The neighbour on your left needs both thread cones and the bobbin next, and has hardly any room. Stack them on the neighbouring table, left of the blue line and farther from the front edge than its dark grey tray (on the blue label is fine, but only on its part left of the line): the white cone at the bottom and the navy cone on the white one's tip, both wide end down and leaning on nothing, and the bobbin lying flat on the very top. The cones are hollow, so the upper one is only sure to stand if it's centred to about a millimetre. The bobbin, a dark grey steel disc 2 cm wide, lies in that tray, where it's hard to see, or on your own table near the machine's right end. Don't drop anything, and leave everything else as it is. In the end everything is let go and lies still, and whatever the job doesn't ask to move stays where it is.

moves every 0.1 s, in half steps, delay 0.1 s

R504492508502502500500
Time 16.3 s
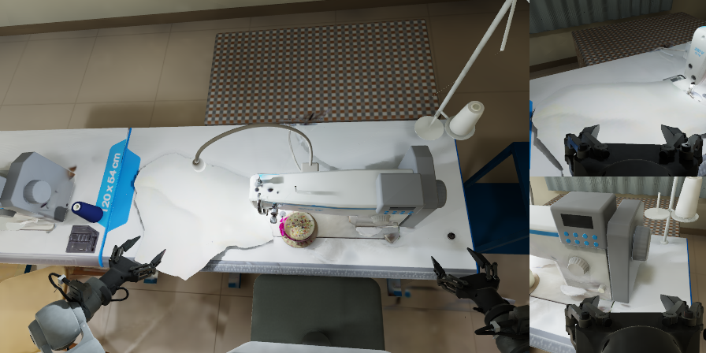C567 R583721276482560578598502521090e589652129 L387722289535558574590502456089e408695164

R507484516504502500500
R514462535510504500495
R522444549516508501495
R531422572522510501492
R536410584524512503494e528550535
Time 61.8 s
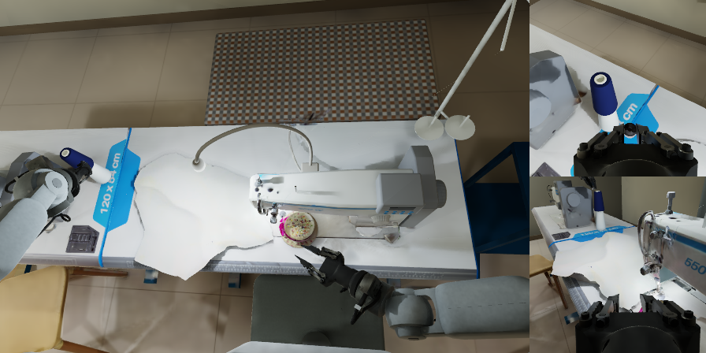C567 R490730281424542549555501584032e624649248 L329709347464575555584501554018e364603233

L407504554500480500490e516526577
L424506546500482502490e519524571
L436506539500486502490
L459504528500490500490
L467500516502494500490
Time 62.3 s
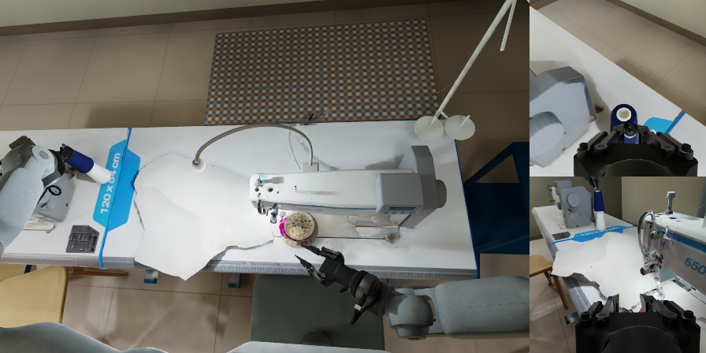C567 R490730281424542549555501584032e624649248 L313710357457575549576501565018e368608248

L484500507
L494500502
hold
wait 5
L498502504
L494504508
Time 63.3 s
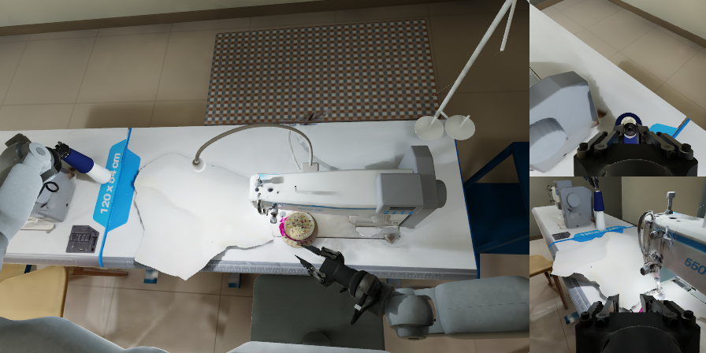C567 R490730281424542549555501584032e624649248 L311711358456575550576501565018e369610251

L487506511
L481508515
L483508513
L486508509
L492508504
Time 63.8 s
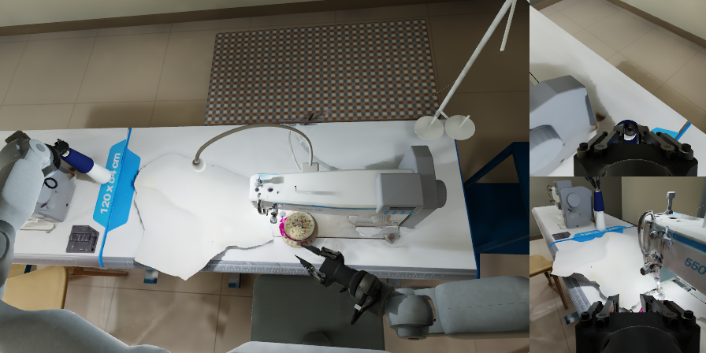C567 R490730281424542549555501584032e624649248 L308712362457575550576501565018e370612255

L496508500
L498508498
L500508500e494514496
L500506500e494514494
L498506498
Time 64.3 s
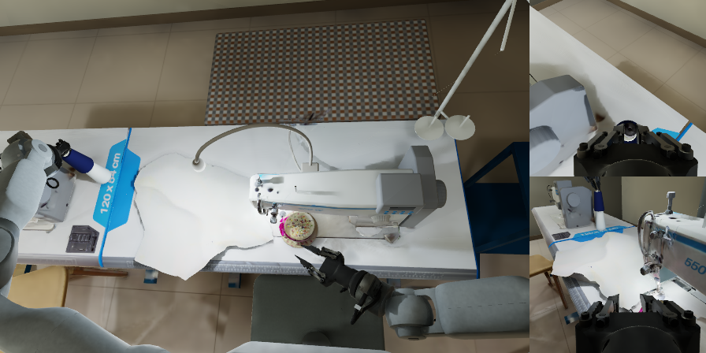C567 R490730281424542549555501584032e624649248 L308714362456575550576500565018e371613256

L498506496
L498504496
L498504496
L498504496
L498504496
L498504496
L498504496
L498504496
L498504496498498502518
L498502496498498502518
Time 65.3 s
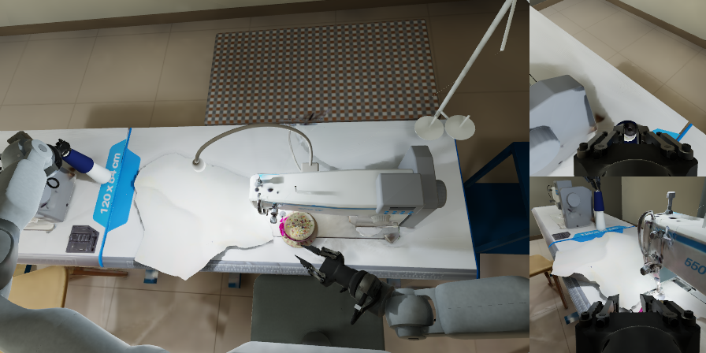C567 R490730281424542549555501584032e624649248 L308714362456575550575501566020e370614255

L502502498500500500515
L502502498
L502498496
L504494494
L509484488
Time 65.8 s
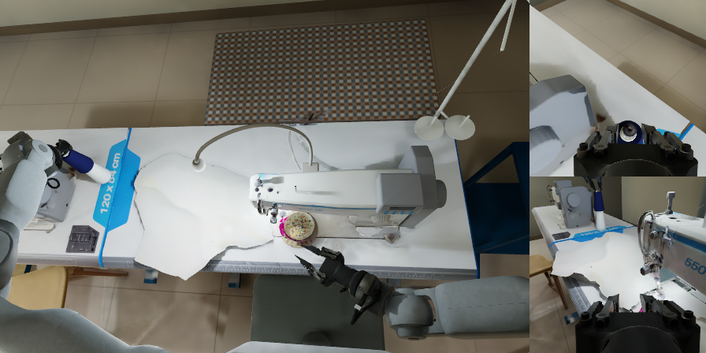C567 R490730281424542549555501584032e624649248 L308714362456575550575501566035e370613254

L513474487
L523466479
L533464472
L546470458
L556474451
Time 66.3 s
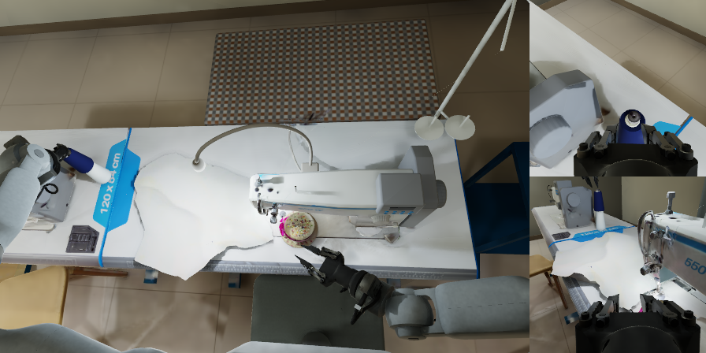C567 R490730281424542549555501584032e624649248 L313708353455575548575502566035e365610242

L558482451
L556482459
L539482474
L529488485e488524463
L512488495e493516482
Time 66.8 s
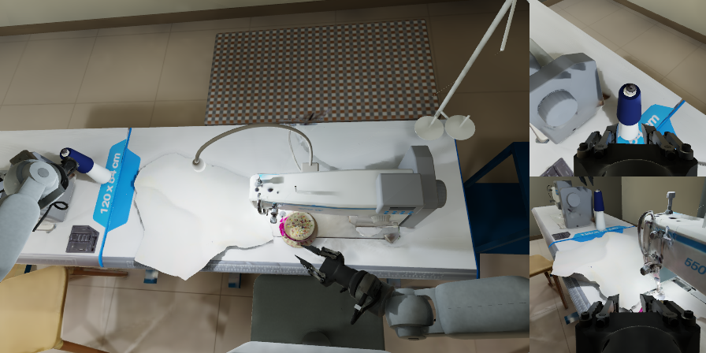C567 R490730281424542549555501584032e624649248 L324705342456575549575502566035e359613226

L504492502
L498490504
L496492504
L496492504
L496492504
L496492504
L498494502
hold
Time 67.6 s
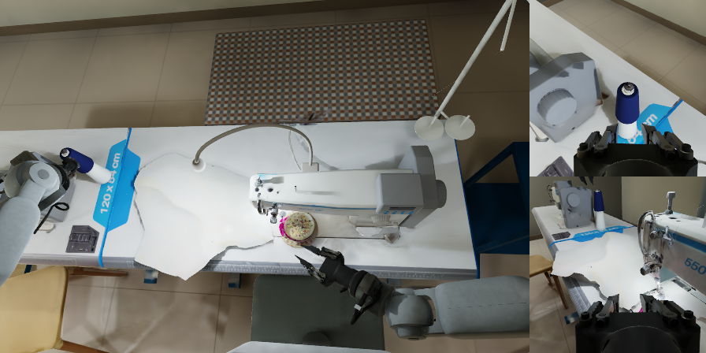C567 R490730281424542549555501584032e624649248 L324705343456575549575501566035e359615225

hold
hold
hold
hold
hold
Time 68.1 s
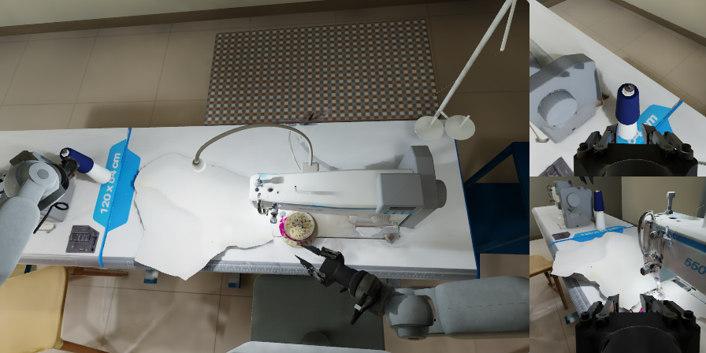C567 R490730281424542549555501584032e624649248 L324704343456575549575501566035e359615225

hold
hold
hold
hold
hold
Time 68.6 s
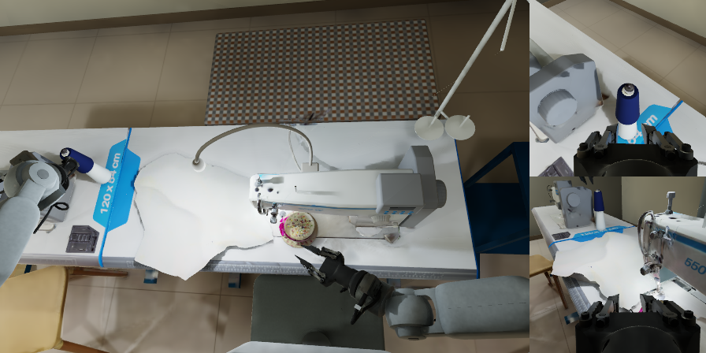C567 R490730281424542549555501584032e624649248 L324704343456575549575501566035e359615224

hold
hold
hold
hold
hold
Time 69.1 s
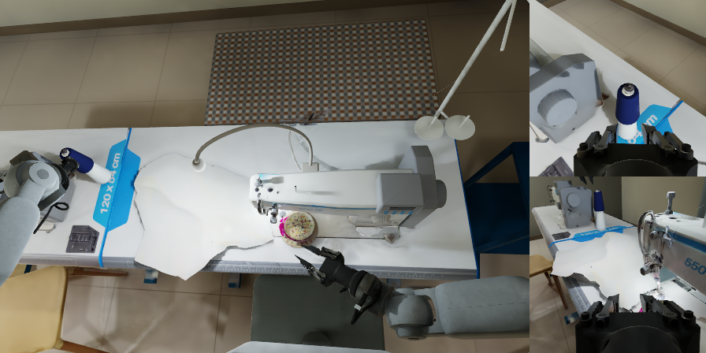C567 R490730281424542549555501584032e624649248 L324704343456575549575501566035e359615224

done
